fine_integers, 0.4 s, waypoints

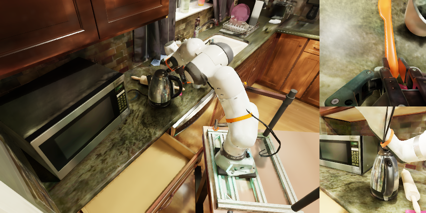R 249 -567 14, -40 -9 -91, -23 97 0, 21. Camera 344 591 843, 6 -72 -69, -100 -9 0
24938,-56654,1445,3147,-27059,672,2109

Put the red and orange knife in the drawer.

26620,-56286,4136,3441,-27124,878,1
